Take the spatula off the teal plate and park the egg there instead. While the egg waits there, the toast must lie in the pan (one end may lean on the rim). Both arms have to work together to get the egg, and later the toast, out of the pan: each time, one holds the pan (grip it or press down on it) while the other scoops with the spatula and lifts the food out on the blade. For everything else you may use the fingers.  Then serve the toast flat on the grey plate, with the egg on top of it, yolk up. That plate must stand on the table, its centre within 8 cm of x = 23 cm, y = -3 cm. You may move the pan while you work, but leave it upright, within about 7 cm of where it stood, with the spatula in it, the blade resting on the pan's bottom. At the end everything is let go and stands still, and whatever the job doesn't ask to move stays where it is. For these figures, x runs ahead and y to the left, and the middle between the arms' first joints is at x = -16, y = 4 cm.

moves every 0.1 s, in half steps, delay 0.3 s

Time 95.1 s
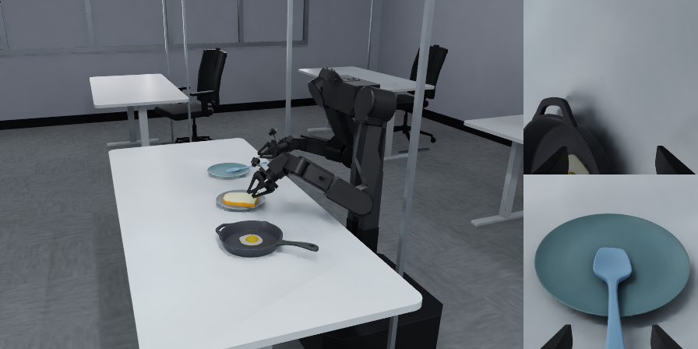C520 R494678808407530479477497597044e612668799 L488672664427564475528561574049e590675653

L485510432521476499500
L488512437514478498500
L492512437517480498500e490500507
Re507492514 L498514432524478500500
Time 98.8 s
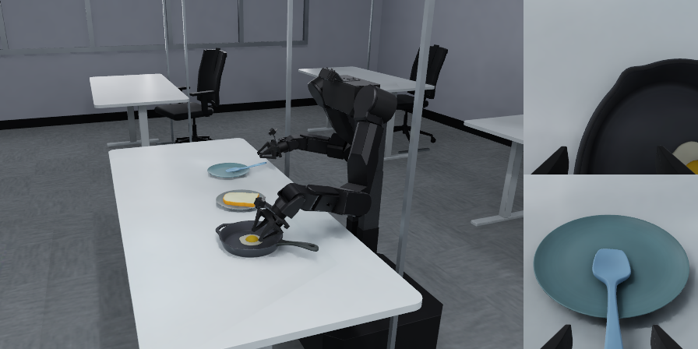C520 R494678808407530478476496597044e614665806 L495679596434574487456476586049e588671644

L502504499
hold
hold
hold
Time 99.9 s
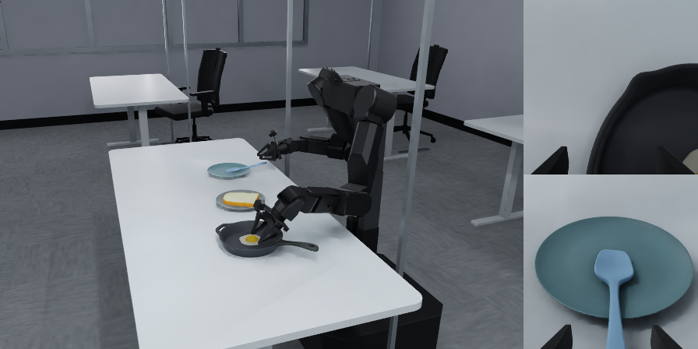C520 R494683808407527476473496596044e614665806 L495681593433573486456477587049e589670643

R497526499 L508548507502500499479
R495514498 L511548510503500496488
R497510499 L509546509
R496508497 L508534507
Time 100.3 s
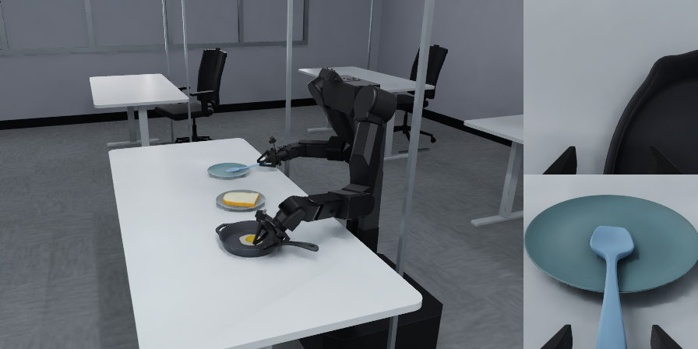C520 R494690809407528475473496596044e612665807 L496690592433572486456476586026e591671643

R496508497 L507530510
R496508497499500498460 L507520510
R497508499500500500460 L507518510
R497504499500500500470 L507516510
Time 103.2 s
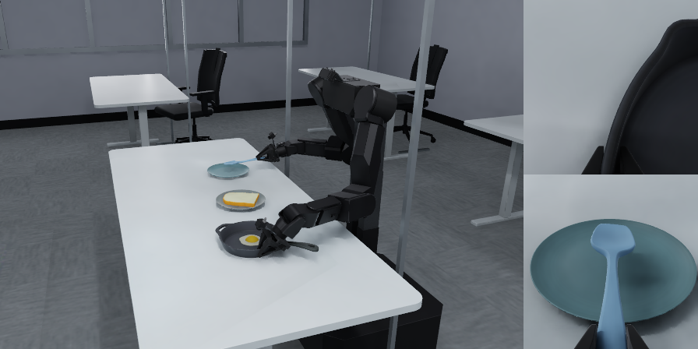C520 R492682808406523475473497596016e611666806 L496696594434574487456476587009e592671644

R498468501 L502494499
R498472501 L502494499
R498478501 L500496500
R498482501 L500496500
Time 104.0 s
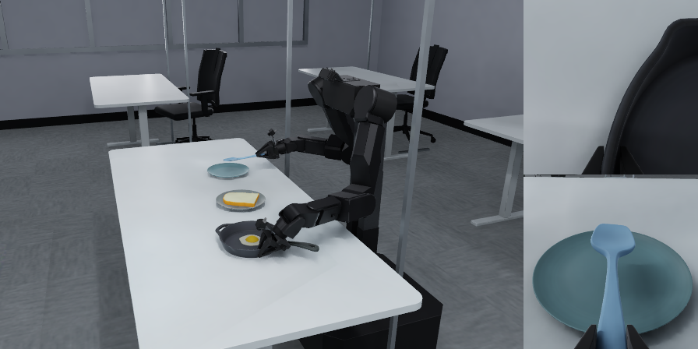C520 R491678808406522475474497596016e611666807 L496696594434574488456475586009e592672644

L499496498
L499496498
L499496498
L499496498
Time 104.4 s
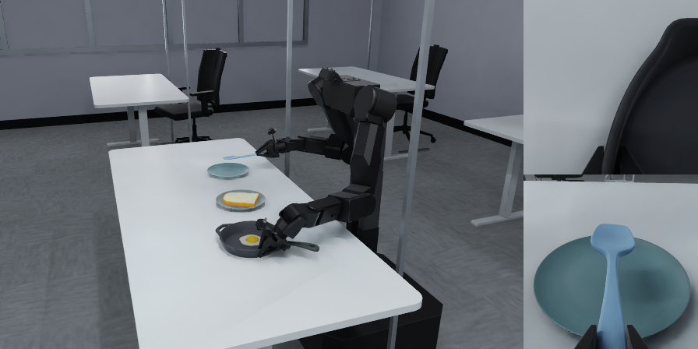C520 R491676808406521475473496596016e611666808 L497696594434574488456475586009e592672644

L499496498
L499496498
R497498493501496497490 L497488499505500502492
R492496484503492496490 L497480499513500505492
R481488460505480497490 L494466496520500508492
R474486437505472496490 L488454493524500513493
R466482430507468497490 L482444491522500514493
R459478424505468497490 L476432483519498516492
R469482444504476498490 L467430478512498516492
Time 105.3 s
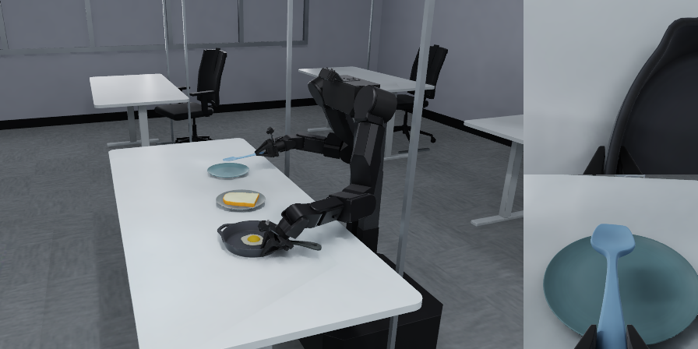C520 R489676803410527466463495593016e607665812 L500695596434575498456464582008e593672644

R469484444504478500490 L452418479503500516492
R467488436505474496490 L445414487501500515492e465478468
R464484439502476499490 L446420493499502516492e472478469
R464484448504478498490 L428426503493508514492
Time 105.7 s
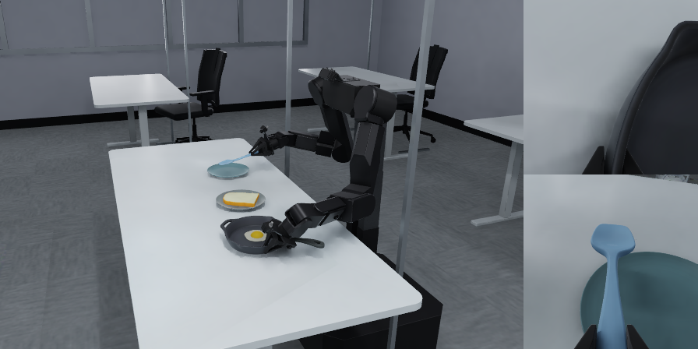C520 R484673793418532453448492585016e597666819 L501692596434575506456456578009e592671644

R468496447504478494490 L408430515496510515492
R463492440505476496490e421510511 L391432521496510515492
R460490439505478496490e419510503 L387444528501510515492
R463492438505480496490 L393462540505512511492
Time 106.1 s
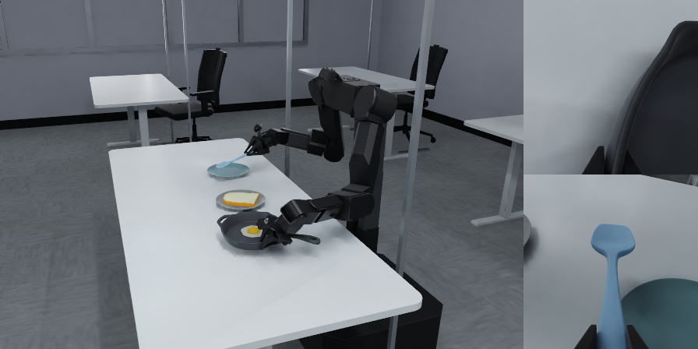C520 R478670781428536441434491575016e585667823 L495689598434575507459456580009e588669641

R465494437505478496490 L397472540504512509492e430468485
R477496460501486497490 L421466525504508509492e448472483
R480498459501490497490 L420456523504508509492
R483500446504488494490 L408450520503508512492
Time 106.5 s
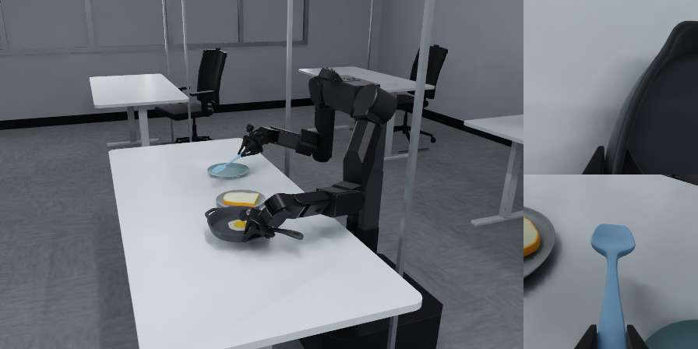C520 R472667769438540432424490564016e572668825 L481688605433574510465456583009e580666640

R477494429504484494490 L389448531502510513492
R478488453500490500490 L409446528504508513492
R486496453502494499490 L417450531503508512492
R493504439506494495490 L415458527503508510492
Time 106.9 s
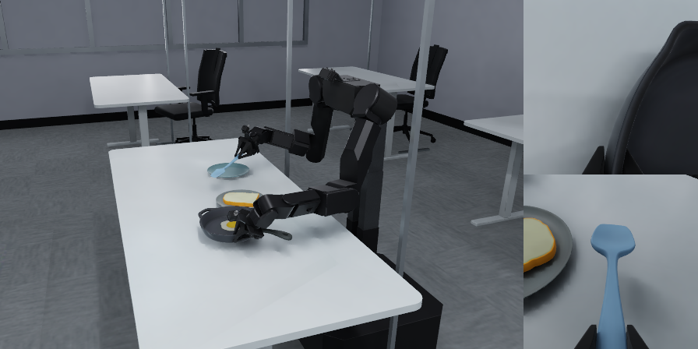C520 R469666760445543428418491557016e562669824 L472688608435574514468457584009e574663639

R493494421503490496490 L407454527503508510492
R495488416501492497490 L410450530505508511492
R500494418503496496490 L423450524503506512492
R507490412502496499490e477526429 L436460515503504510492
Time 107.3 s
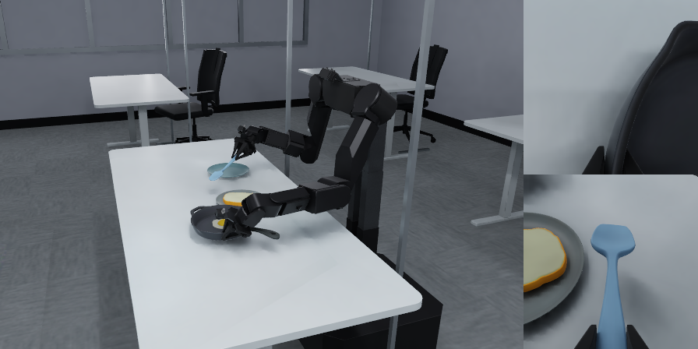C520 R467664750450546427416491553016e554670819 L464690613436575517472456585009e566660639

R510486411503496501490 L449472509500504509492
R509484412 L455476508500504509492
R510484413502496499490 L457474507498504510492
R510486413 L457468503493504508492
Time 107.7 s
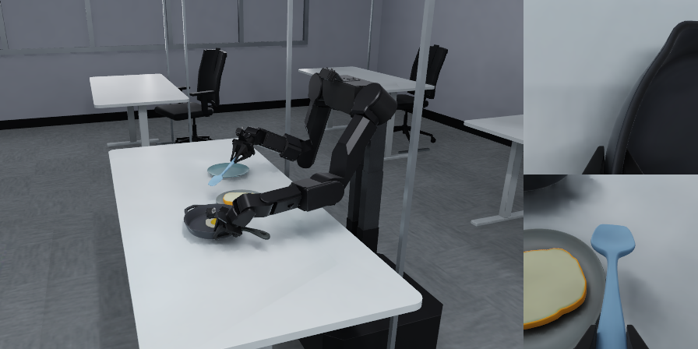C520 R467664737452550428415492552016e549673809 L458692616436574518474457586009e561657638

R509484412502496499490 L459464502488504508492
R513486412 L463470502486504507492
R510484411503496501490 L469480504484504503492
R510486411504498498490 L472484507485504501493
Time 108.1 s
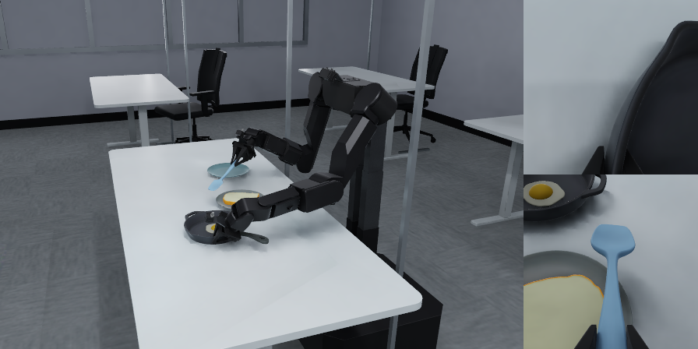C520 R469663722453553429414492551016e545676797 L457695616436575515476461589009e561656638

R510486411503496496490e483502419 L477490507485504501493
R510488411 L480492510489504501493
R509494412504498498490 L483496510491504500493
R510496413505498496490 L485498511493504499493
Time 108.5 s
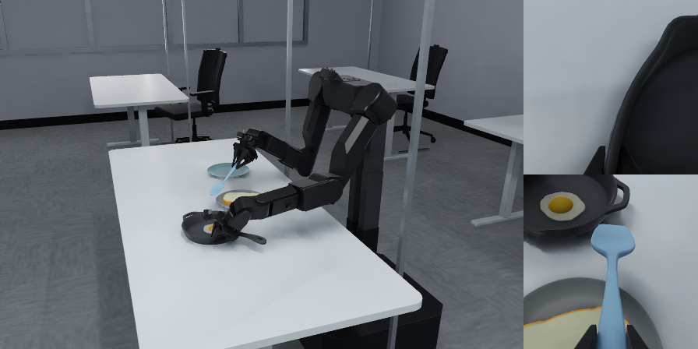C520 R471660707454555430414492550016e542677784 L455696615436577508477471593008e560655638

R511492413503496496490e466486452 L486498513495504498493
R508492423e462484467 L488498512
R506498439507494501490 L488496512
R502502457506498499490 L488496512
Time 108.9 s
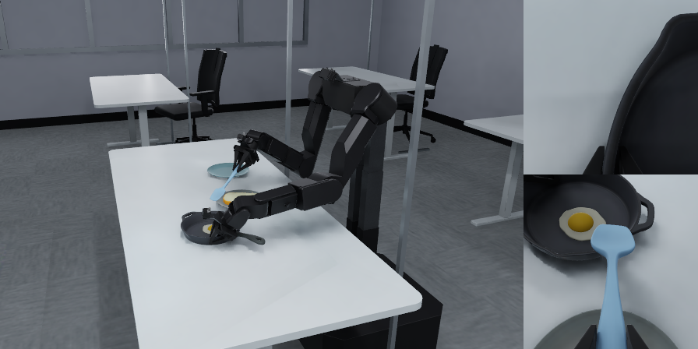C520 R473659692456557431414494550016e539676773 L455696615436577506478475594008e559655638

R502498459 L488498512
R506496457502498499490e472486489 L490498511
R505496464e463484498 L490498511
R502496472505496502490 L492498511
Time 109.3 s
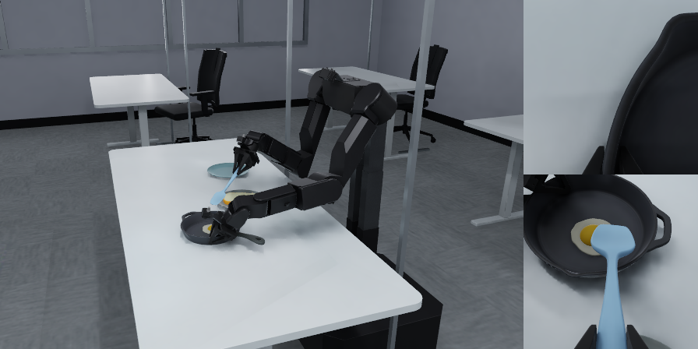C520 R474659685457559432413492549016e535674769 L454696615437577505478476595009e559655638

R499500480 L494498505
R500500478 L496498502
R502498477e472486502
R504496471e468484502
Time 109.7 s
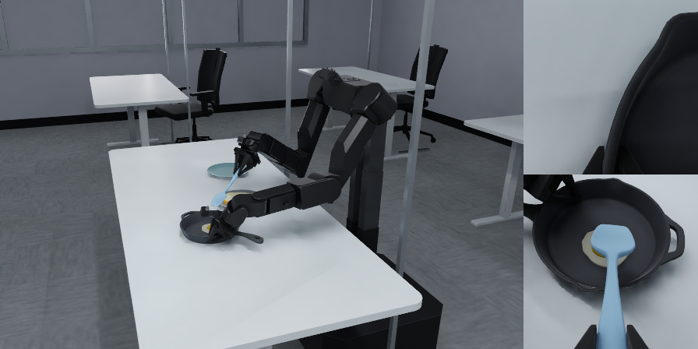C520 R474658681457560433413492549016e531673768 L453695617437577505479476595008e558655638

R503498479504494503490
R496502491
R499502494
R499500494
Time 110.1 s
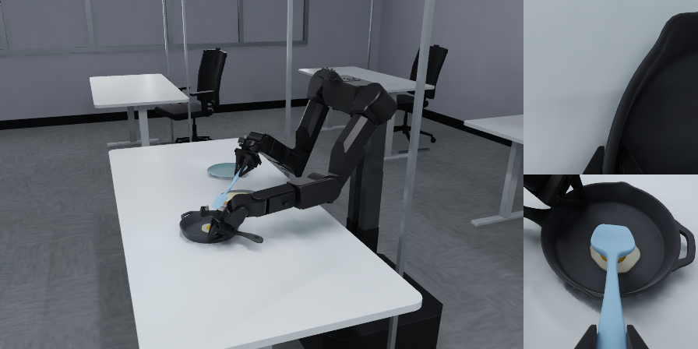C520 R475657677457560433413492549016e528671768 L453695617437577505479476595008e558654638

R499500494
R497500495
hold
hold
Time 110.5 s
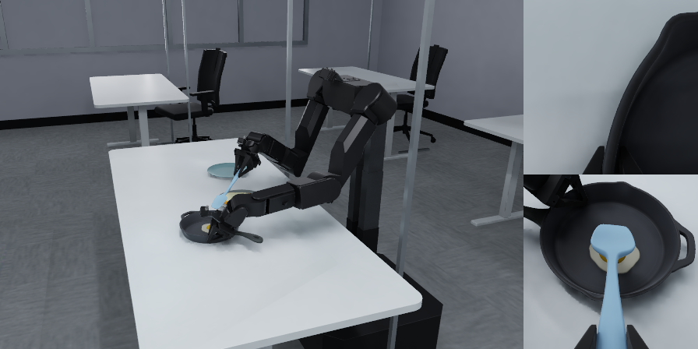C520 R475658677458561433413492548016e528671768 L453695617437577505479476595008e558654638

hold
hold
R502502499504502498490
R504506500507502497490
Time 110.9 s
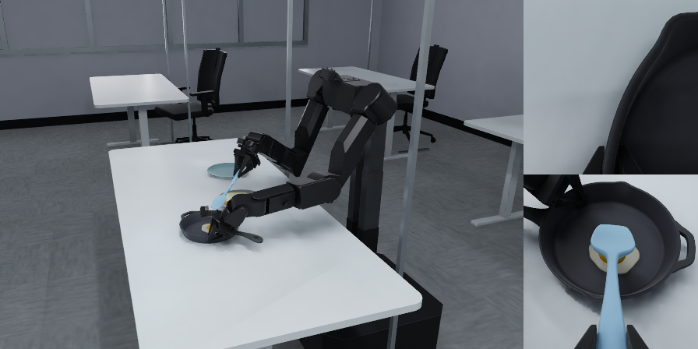C520 R474658677458561433413492548016e527671767 L453695617437577505479476595008e558654638

R504510500510504493490
R506516499515506490490e478488495
R506518495517508490490e472484493
R506520495520504490490
R499530503516504492490
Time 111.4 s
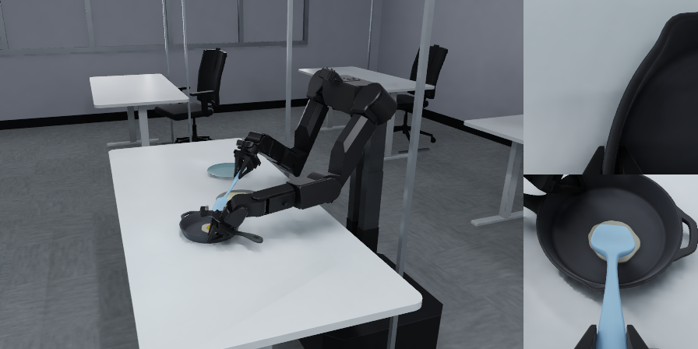C520 R475660677459568439414494551016e526670767 L453695617437577505479476595008e558654638

R500532500510504493490
R503530501505504497490e488494512
R502528499e487494519
R500524504
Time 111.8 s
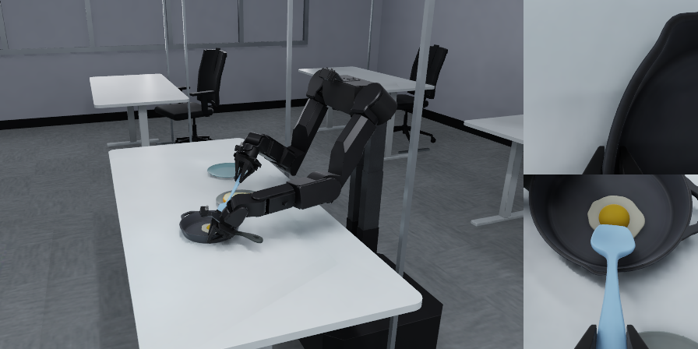C520 R476665677462576447414493551016e522668766 L453695617437577505479476595008e558654638

R495518509
R497510499
R496510495e486492507
R492512488498500501490e482488504
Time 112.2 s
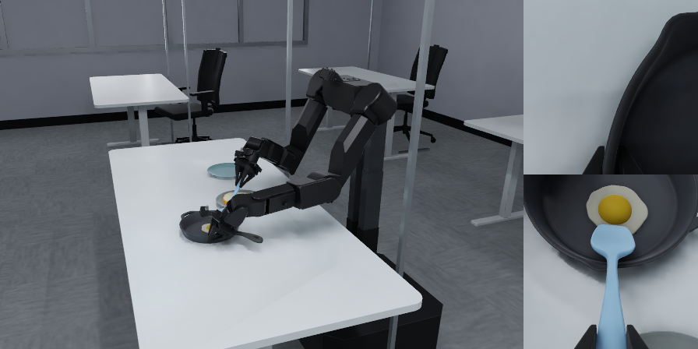C520 R476668676461576448415492552016e521667767 L453695617437577505479476595008e558654638

R485510487
R483514488498502501490
R486516485
R486516485498502501490
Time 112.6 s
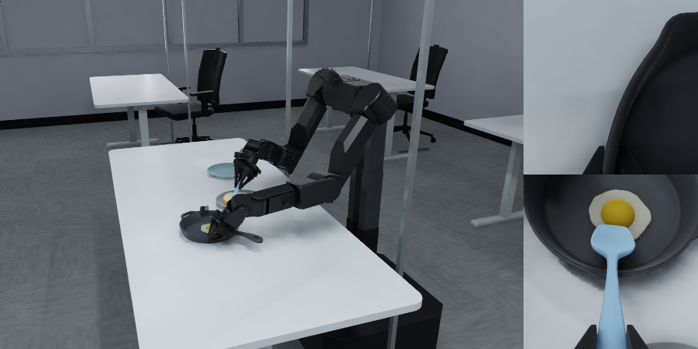C520 R475669674460574446415492552016e519666767 L453695617437577505479476595008e558654638

R488514479
R490516480498500501490e488490493
R491516477e485488492
R490518483500500500490
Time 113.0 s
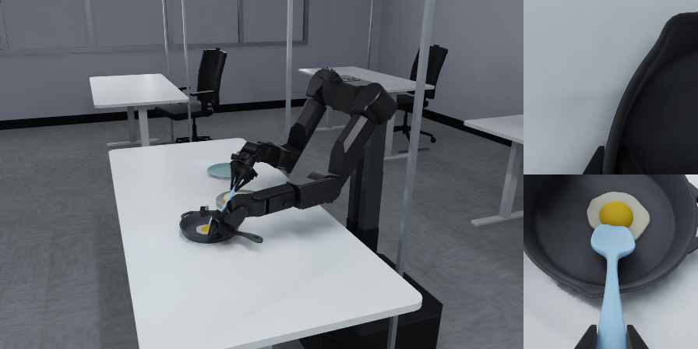C520 R471671671459572444415492553016e517664766 L453695617437577505479476595008e558654638

R486516485498502501490
R488516484498502501490
R490516480498500501490
R490516480
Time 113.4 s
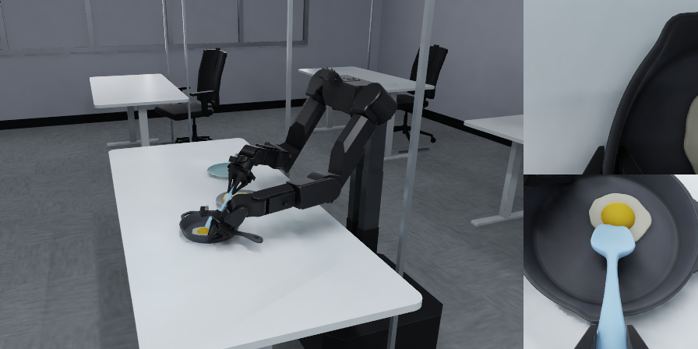C520 R468672667457569442415491553016e515663765 L453695617437577505479476595008e558654638

R490516480500500500490
R492514484
R497514490500500500490e488490497
R505510502498502501490e492496511
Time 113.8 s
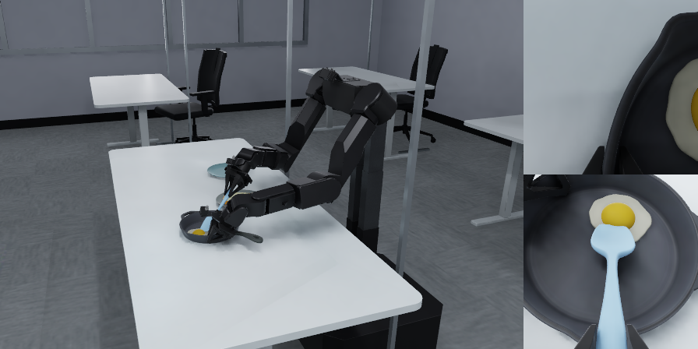C520 R465673663456567440416491553016e514662763 L453695617437577505479476595008e558654638

R512504512499500503490
R523498525496504502490
R530494526496506502490
R535496517496504502490
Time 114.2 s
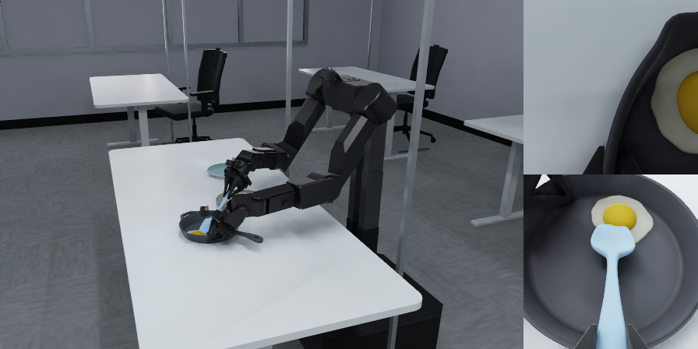C520 R466673662455565439416491553016e514661763 L453695616437577505479476595008e558654638

R527492509497506504490
R522492509499508503490
R527496505
R526496503500504500490
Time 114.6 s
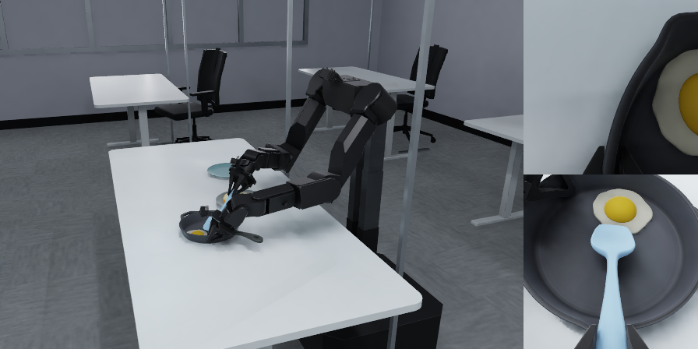C520 R470672665451563440418492557016e516664766 L453695616437577505479476595008e558654638

R521492503
R521492497e502500499
R521492497497504499490e502500499
R520494499
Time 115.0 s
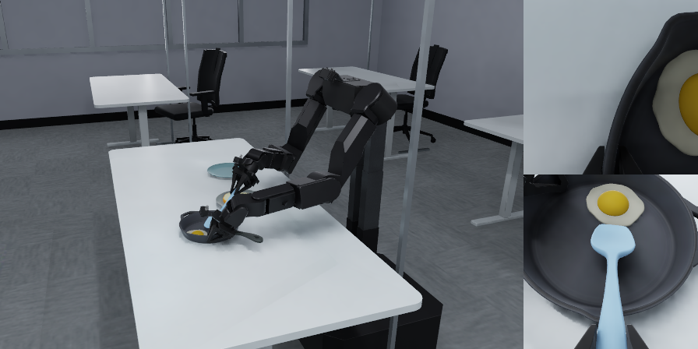C520 R472672667449564442420491560016e518665766 L453695616437577505479476595008e558654638

R515494499
R509494500
R507498501
R507498501
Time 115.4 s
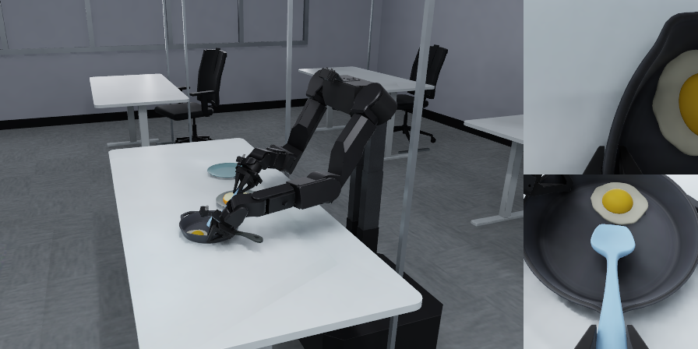C520 R475672667449563442421492561016e519665766 L453695616437577505479476595008e558654638

R505500502
hold
hold
hold
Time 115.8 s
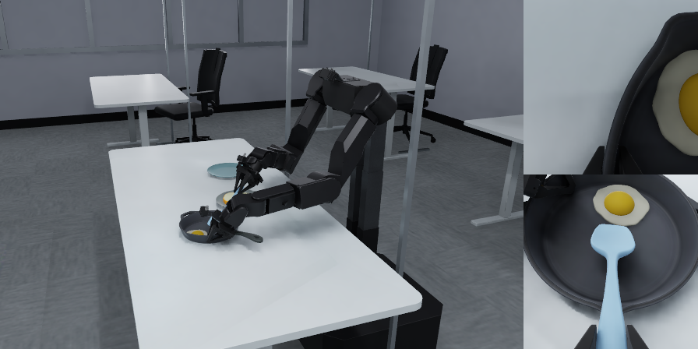C520 R475671667449563442421492561016e519666766 L453695616437577505479476595008e558654638

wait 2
R500506496501506502490
R500512491501512502490
R507524483499512498490
R509532482501510497490
R505534491503506496490
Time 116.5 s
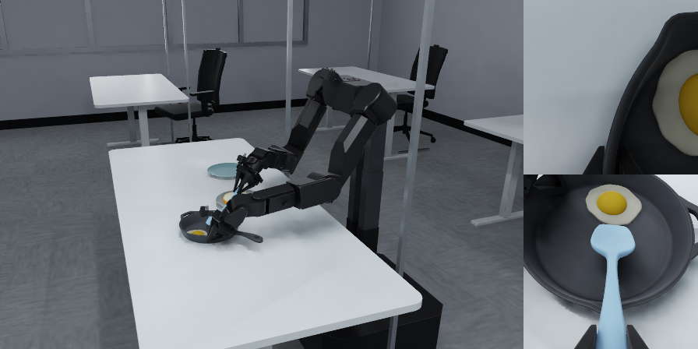C520 R474671668444562445425491565016e520666765 L453695616437577505479476595008e558654638

R502530495e494496501
R497524495e486492502
R497524493
R485520501
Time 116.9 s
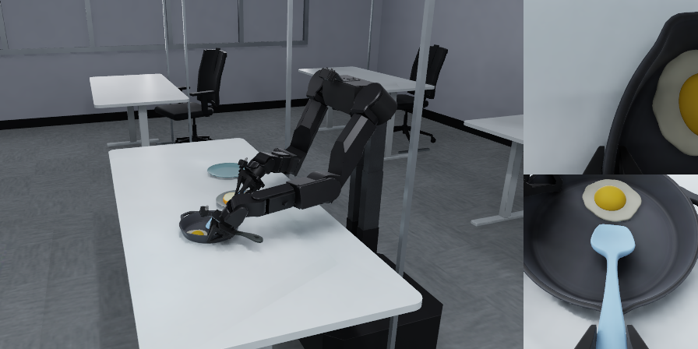C520 R476675665442562447429492570016e523667762 L453695616437577505479476595008e558654638

R486524502
R487526502
R487528500
R488530499e483490502
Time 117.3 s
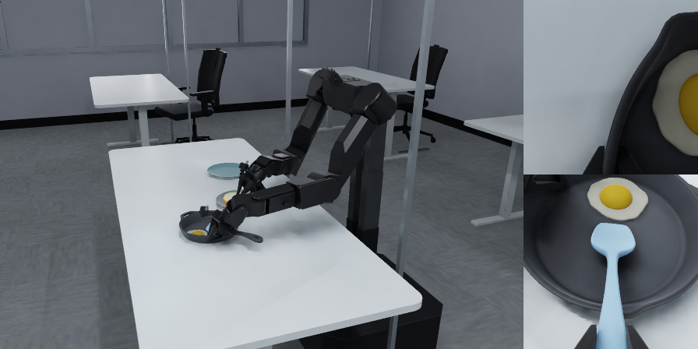C520 R476677664442561446428492569016e522667762 L453695616437577505479476595008e558654638

R488532499505500496490e482488500
R490526503505498497490
R491522509505500497490
R494520510505502497490
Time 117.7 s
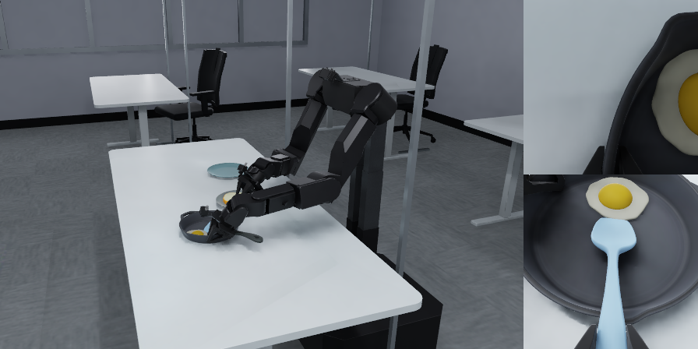C520 R475679662442561446427492568016e521666761 L453695616437577505479476595008e558654638

R493520508505502496490
R493520508505500497490
R493518508505500497490
R494518510
R495514507
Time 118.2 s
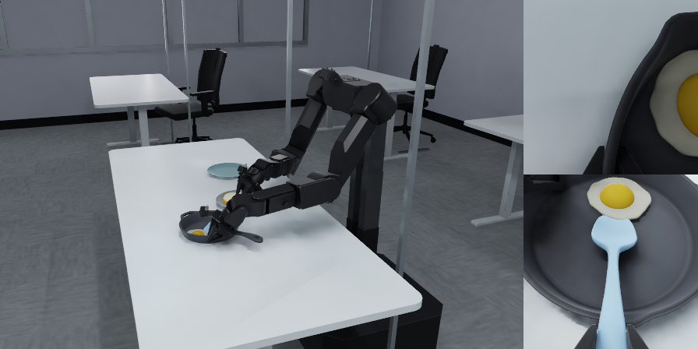C520 R475680662442561445427492568016e520666761 L453695616437577505479476595008e558654638

R495510504
R497506504
hold
hold
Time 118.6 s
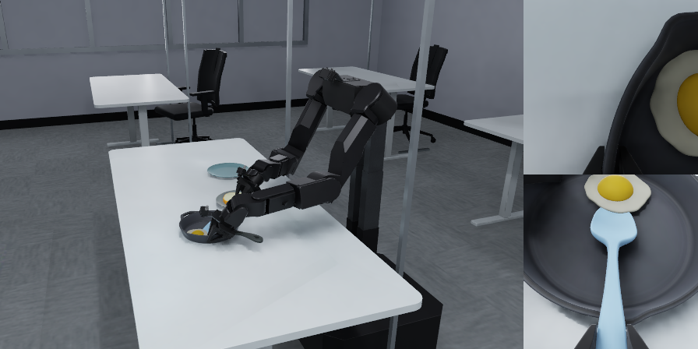C520 R474682663443562447427491568016e520665762 L453695616437577505479476595008e558654638

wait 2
R498498496
R496498491501502502490
R490498485500504504490
R493494477500504504490
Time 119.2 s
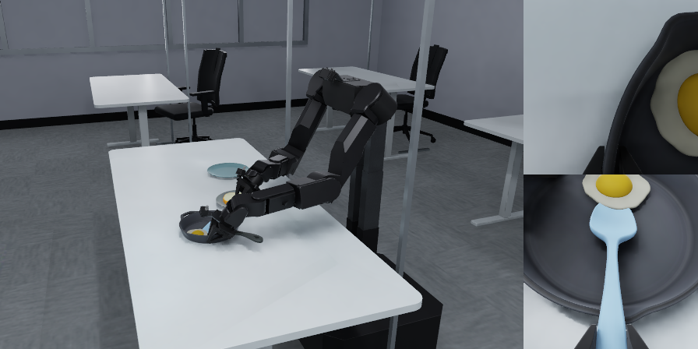C520 R474682663443563447427491568016e520665762 L453695616437577505479476595008e558654638

R495492471498502505490
R495486467496502506490e487484473
R492488470496500506490e484484476
R491486467495496507490
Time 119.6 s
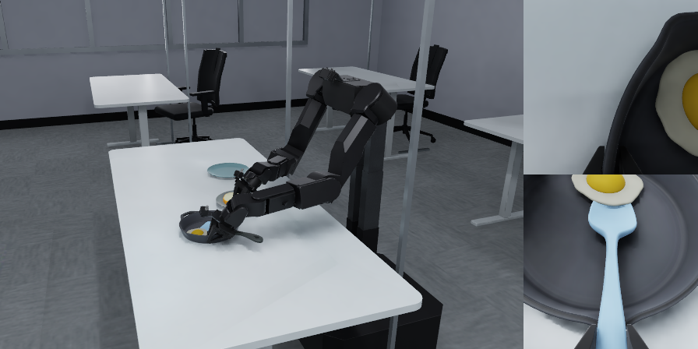C520 R471685662441563450430489570016e519664760 L453695616437577505479476595008e558654638

R491488467492498506490
R493486463491498504490
R493484463493498503490
R491484467491498504490
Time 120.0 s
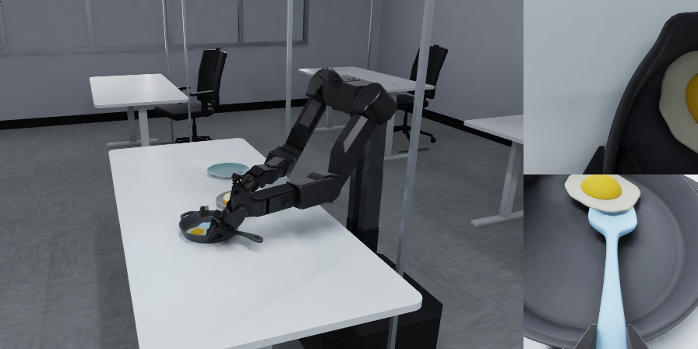C520 R468686660437560451431486571016e517662757 L453695616437577505479476595008e558654638

R494482469493498503490e487484482
R499482474495498503490e485484483
R501476475495496504490
R505480482495498503490
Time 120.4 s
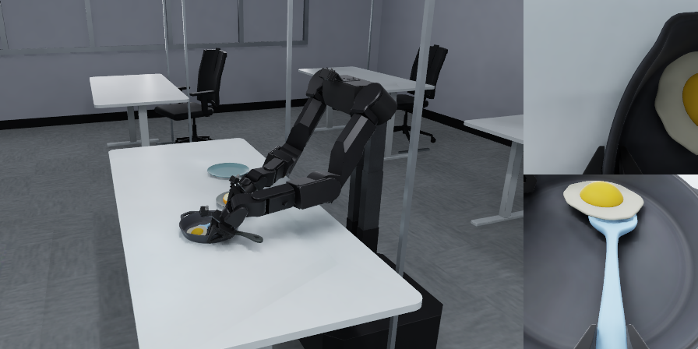C520 R465688657437558449431488572016e516661755 L453695616437577505479476595008e558654638

R511478486493498503490
R517478490493498503490
R523478493492498506490
R528478498490496507490
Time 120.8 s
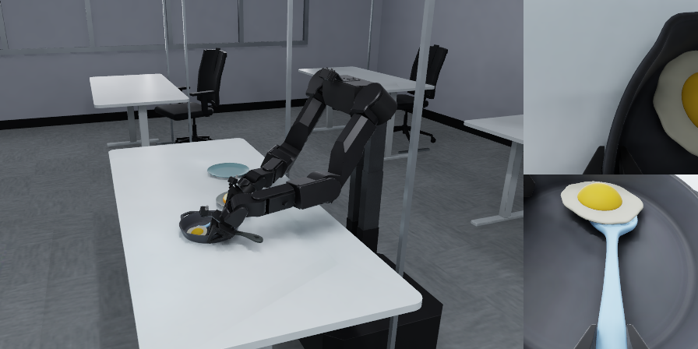C520 R464688656436558449431487571016e515660755 L453695616437577505479476595008e558654638

R531478501489496510490
R528472502488496512490e505510520
R529466500486496513490e504508518
R528464498485496511490
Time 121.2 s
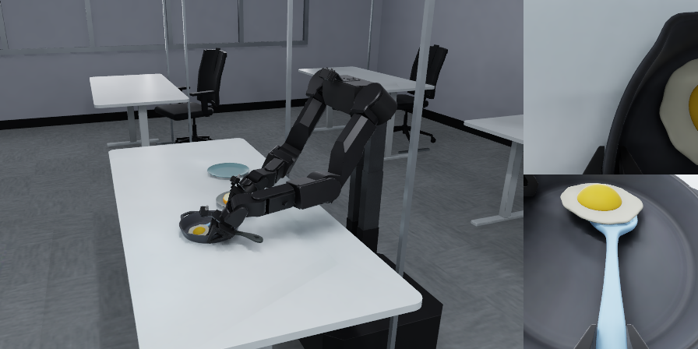C520 R467688659435555448432487572016e516662757 L453695616437577505479476595008e558654638

R531462496485496511490
R533460495485496511490
R528454498486496513490
R523454498485496511490
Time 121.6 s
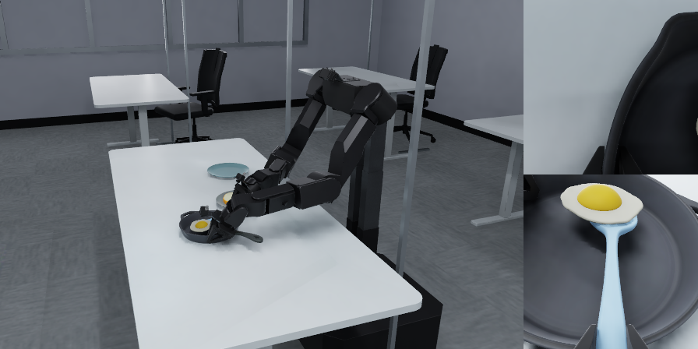C520 R470686661431548445433487573016e517664761 L453695616437577505479476595008e558654638

R520460495487496511490
R518466491490498507490
R515470489494498505490
R514472487493496503490
